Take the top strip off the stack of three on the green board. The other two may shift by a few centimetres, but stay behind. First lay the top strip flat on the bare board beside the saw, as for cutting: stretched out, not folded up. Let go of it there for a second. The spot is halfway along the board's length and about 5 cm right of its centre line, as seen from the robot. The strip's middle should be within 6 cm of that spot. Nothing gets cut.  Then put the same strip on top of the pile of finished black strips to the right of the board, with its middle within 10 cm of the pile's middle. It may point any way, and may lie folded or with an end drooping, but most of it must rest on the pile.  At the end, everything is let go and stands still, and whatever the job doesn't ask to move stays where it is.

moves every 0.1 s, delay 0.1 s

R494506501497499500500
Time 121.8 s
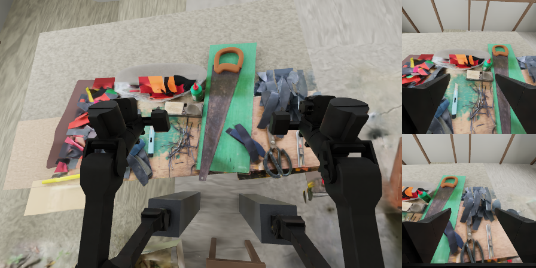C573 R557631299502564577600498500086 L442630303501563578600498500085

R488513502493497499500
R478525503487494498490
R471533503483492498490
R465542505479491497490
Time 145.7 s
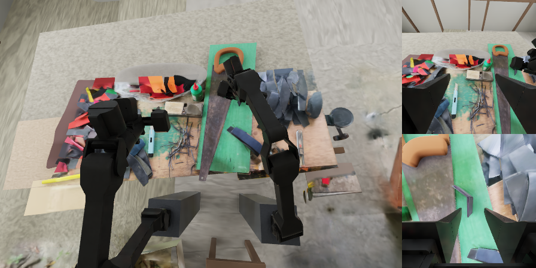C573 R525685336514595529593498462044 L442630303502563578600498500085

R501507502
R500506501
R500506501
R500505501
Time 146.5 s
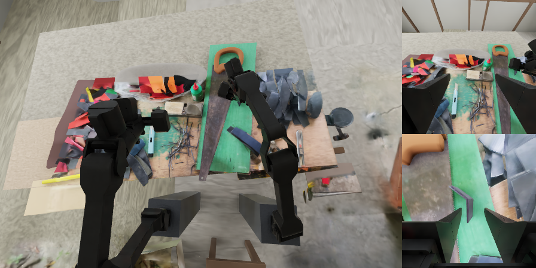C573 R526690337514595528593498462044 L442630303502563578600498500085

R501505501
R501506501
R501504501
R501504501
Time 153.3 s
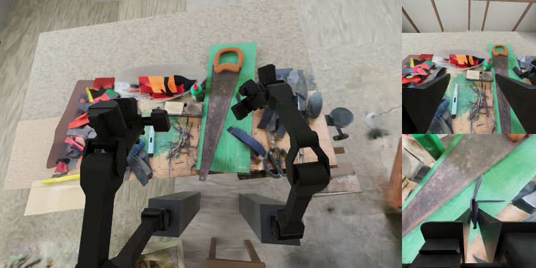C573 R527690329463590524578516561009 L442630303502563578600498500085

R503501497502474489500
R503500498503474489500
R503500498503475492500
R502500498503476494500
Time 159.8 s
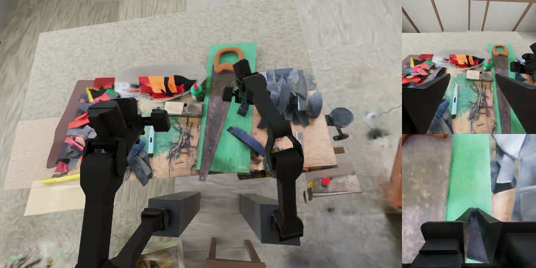C573 R529695338507596527598498482009 L442630303502563578600498500085

hold
hold
hold
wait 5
R500497500500500500518
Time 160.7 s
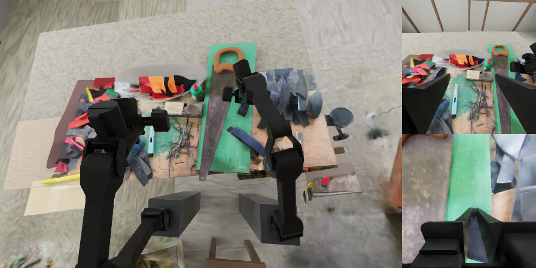C573 R529695338507596527598498482009 L442630303502563578600498500085

R501495500500500501518
R500489498499501501529
R499485497497502501515
R497482492495504501525
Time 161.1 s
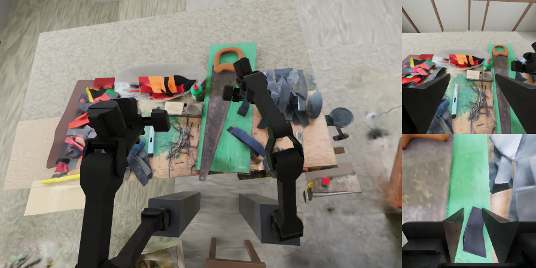C573 R529692338507596526598498481040 L442630303502563578600498500085

R497483486493506501513
R496488479492508502508
R496492475491509503500
R495497475491509503500
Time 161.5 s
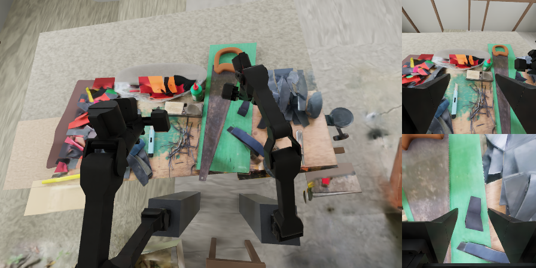C573 R528686332507598516596498472058 L442630303502563578600498500085

R494500476492508503500
R496501482494506502500
R496500487496504502500
R499500494
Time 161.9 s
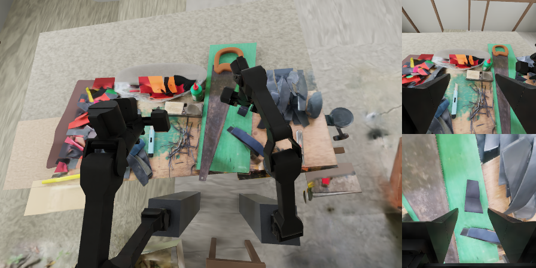C573 R526685324505600506593497462057 L442630303502563578600498500085

hold
hold
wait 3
R500507500500505500500
R500515500500510500500
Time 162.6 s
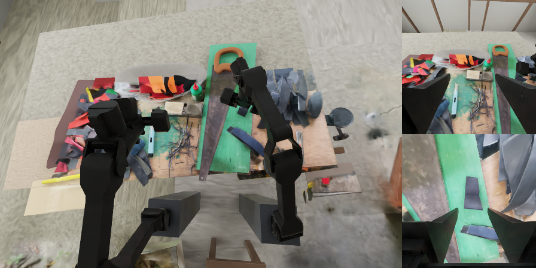C573 R526686323505600505592498460057 L442630303502563578600498500085

R499517500501507500500
R500516500501503500500
R501511500
R500507500
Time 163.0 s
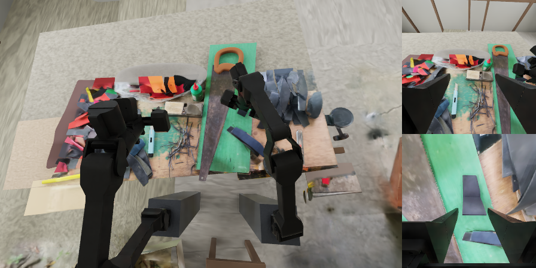C573 R526692323505600505588498453057 L442630303502563578600498500085

R500504499
hold
R500500500500500500474
R500501499499500500474
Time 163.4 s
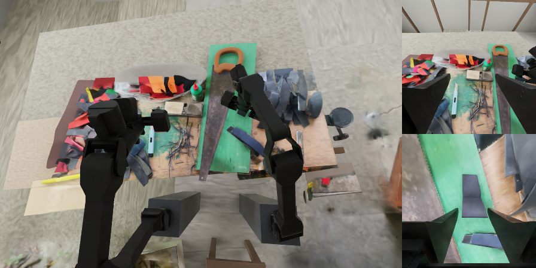C573 R526693323505600505588498453051 L442630303502563578600498500085

R500500500500500500486
hold
hold
hold
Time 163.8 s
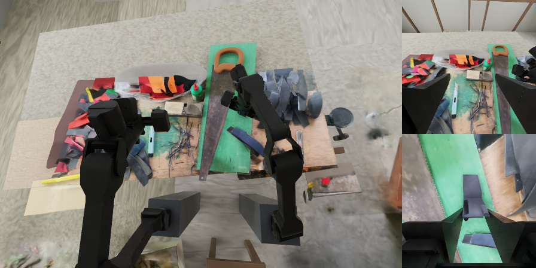C573 R526693323505600505588498453037 L442630303502563578600498500085

R499495499505497497505
R498490499510494494500
R496483499520487491500
R496478499527482489500
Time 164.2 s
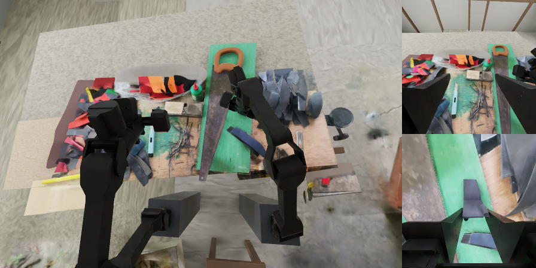C573 R526691322510598516591498458037 L442630303502563578600498500085

R498476500532480489500
R499476500533480491500
R503481501530484493500
R504486503527488495500
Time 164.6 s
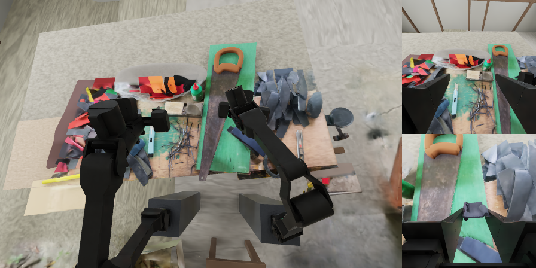C573 R525682322511581558599498484037 L442630303502563578600498500085

R504492503518494498500
R503495504511498499500
R501497502504500500500
hold
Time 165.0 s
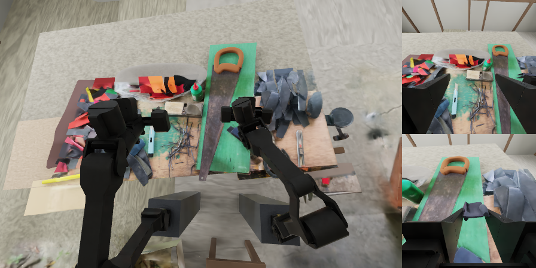C573 R527679324507565575600498492037 L442630303502563578600498500085

hold
hold
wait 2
R501504502
R500508503
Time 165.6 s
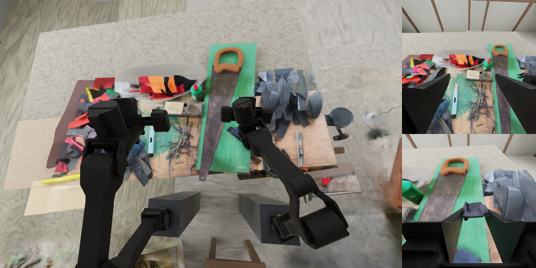C573 R527678324508565576600498492037 L442630303502563578600498500085

R501511507501500499500
R501511511502500499500
R502509515
R502505518503500500500
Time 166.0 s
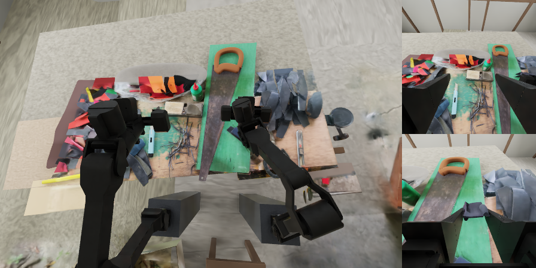C573 R527682327508563577600497492037 L442630303502563578600498500085

R502504519
R502505519502500500500
R501503519503500500500
R502503518504500500500
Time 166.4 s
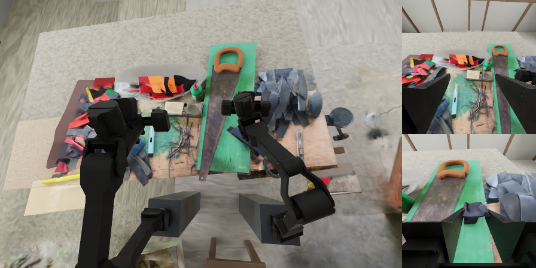C573 R528684335508561579600498492037 L442630303502563578600498500085

R501503517504500499500
R501504518503500499500
R502505517504500500500
R502506516505500500500
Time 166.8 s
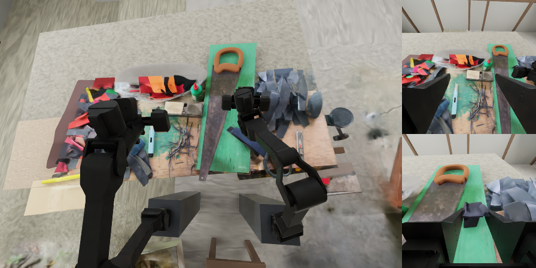C573 R528686342508557582600497492037 L442630303502563578600498500085

R501506513504500500500
R501505510502500499500
R500503504
R500502501
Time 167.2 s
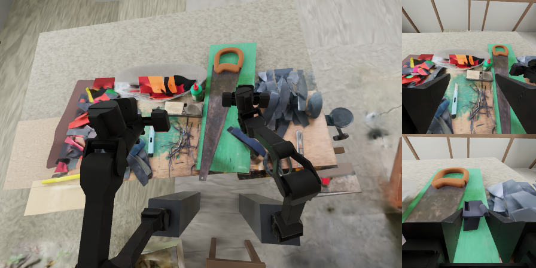C573 R529688346508553585600497492037 L442630303502563578600498500085

R500504495
R499504491498500500500
R498504487495500501500
R498506484493500501500
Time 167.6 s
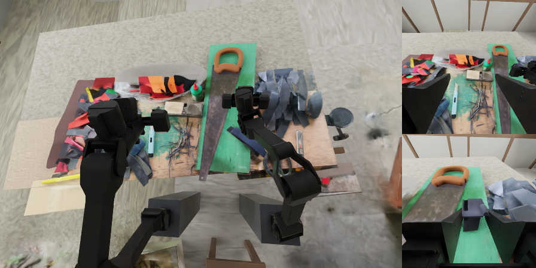C573 R529689344509554584600497492037 L442630303502563578600498500085

R499506483489500502500
R498507483485500502500
R498505485480500502500
R498506487477500503500
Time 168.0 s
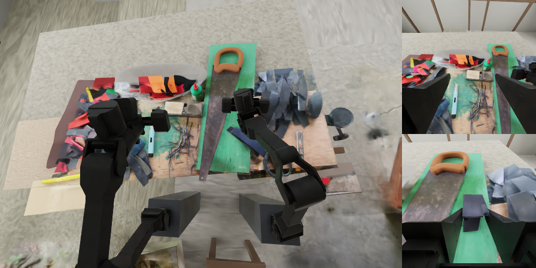C573 R528691338508568573600497492037 L442630303502563578600498500085

R499506488474500503500
R500508489473500503500
R499506491474500502500
R499505492476500502500
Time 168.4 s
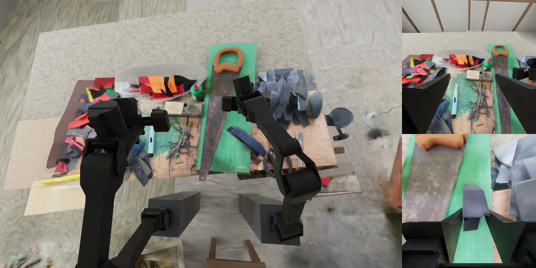C573 R528693333505589545600498492037 L442630303502563578600498500085

R500504494482500502500
R500504496486500502500
R500504499492500501500
R500503499497500500500
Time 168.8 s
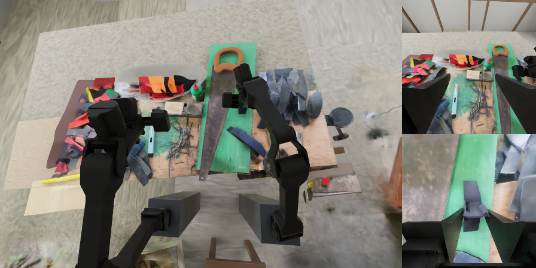C573 R528693332503597524600499492037 L442630303502563578600498500085

R500503499499500500518
R500502499499500500518
R500502500500500500512
hold
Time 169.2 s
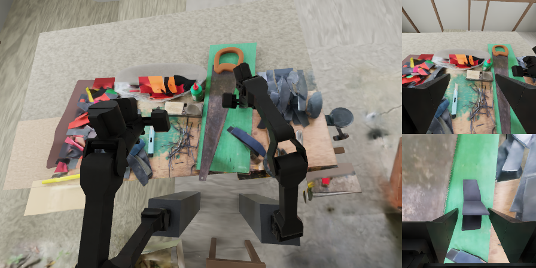C573 R528694331503598521600499492056 L442630303502563578600498500085

hold
hold
hold
hold
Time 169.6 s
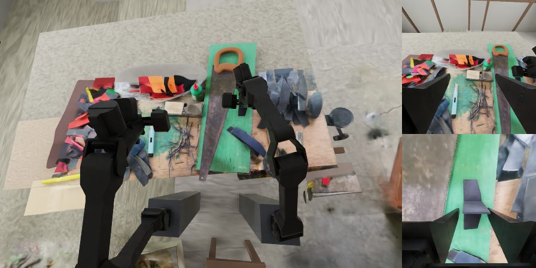C573 R528694331503598522600499492054 L442630303502563578600498500085

R501492500
R499485500502500500500
R500480503504500499500
R501479506505500499500
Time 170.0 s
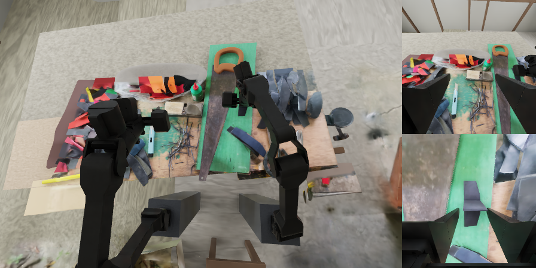C573 R528691331503597523600499492054 L442630303502563578600498500085

R502483513505500500500
R501488518505500500500
R502496518504500499500
R502500515
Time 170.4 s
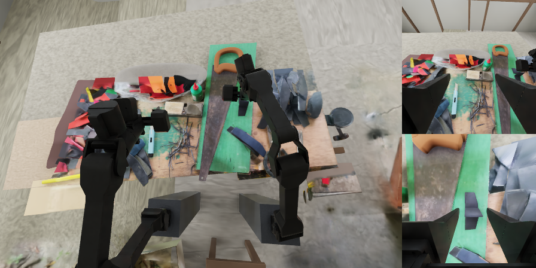C573 R528684337503595530600499492054 L442630303502563578600498500085

R501502508
R500501503
hold
hold
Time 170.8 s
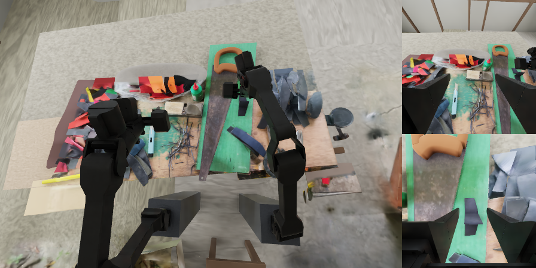C573 R528685340504595531600499492054 L442630303502563578600498500085

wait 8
R500502500
R500504500
R500505500
R500504501
R500505501
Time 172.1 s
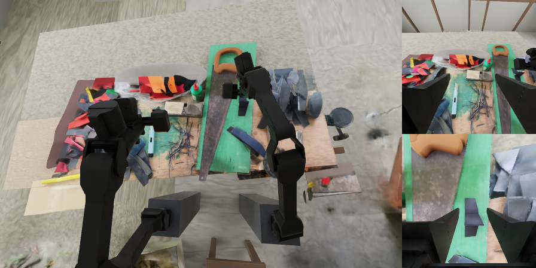C573 R528686340504595531600498492054 L442630303502563578600498500085

R500505501
R500505500
R500504500
R500504500
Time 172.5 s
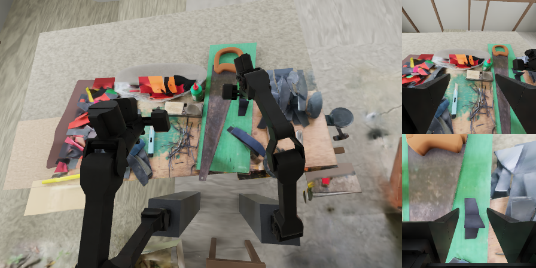C573 R528688340504595531600498492054 L442630303502563578600498500085

R500503501
R500505501
R500504501
R500505500
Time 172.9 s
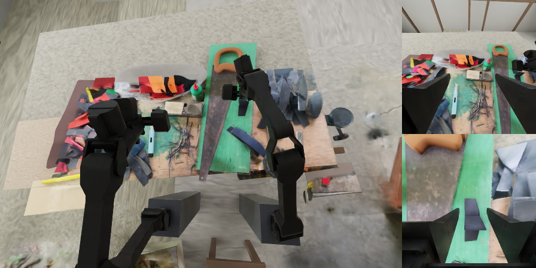C573 R528690340504595531600498492054 L442630303502563578600498500085

R501505500
R500505500
R500504500
R500504500
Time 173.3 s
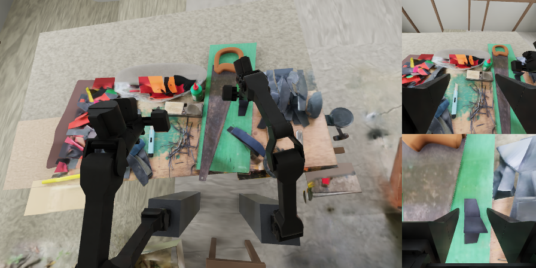C573 R528692340504595531600498492054 L442630303502563578600498500085

R500504501
R500505500
R500505500501500501500
R500505500
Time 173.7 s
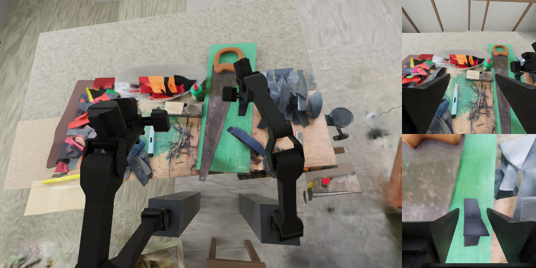C573 R528694340504595531600498492054 L442630303502563578600498500085

R500504501
R499504500
R499504500
R500505500
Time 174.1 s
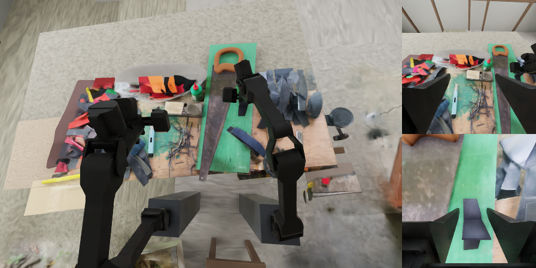C573 R528696341503595532600499492054 L442630303502563578600498500085

R500504500
R500504500
R500500500
hold
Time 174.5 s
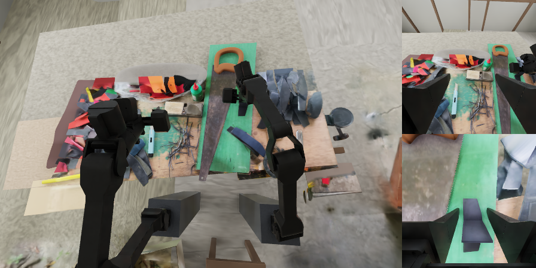C573 R528697341503595532600499492054 L442630303502563578600498500085

hold
hold
R500501500500500500480
R500500501500500500480
R500499500500500500491
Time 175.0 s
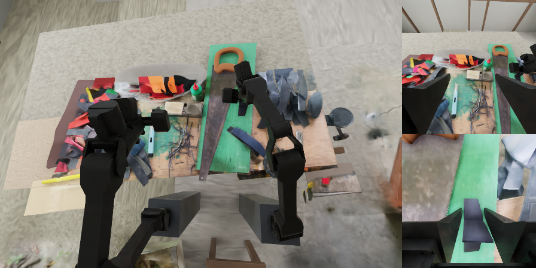C573 R528697341503595532600500492038 L442630303502563578600498500085

hold
hold
hold
R501500506503500500500
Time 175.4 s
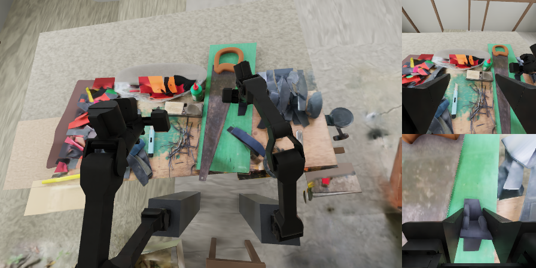C573 R528697341503595532600500492035 L442630303502563578600498500085

R502499513505500500500
R503498516506500499500
R501499511504500499500
R502500510504500499500
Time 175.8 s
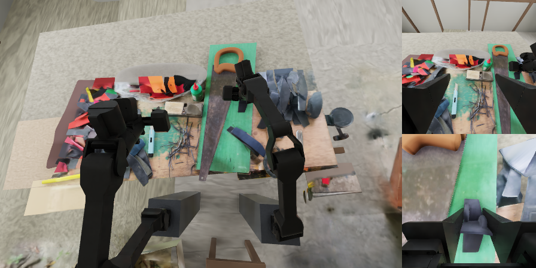C573 R529697345504593537600499492035 L442630303502563578600498500085

R503498514506500500500
R502498516506500500500
R503498516506500500500
R503498515506500499500
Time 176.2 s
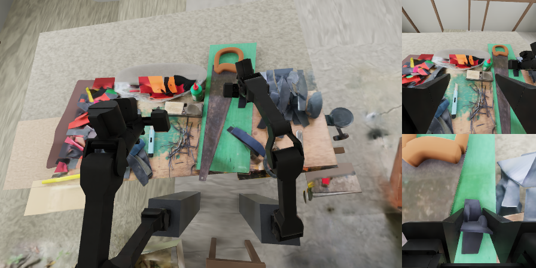C573 R529696350504590544600500492035 L442630303502563578600498500085

R502498514506500499500
R502499515506500499500
R503498516506500500500
R502498511505500500500
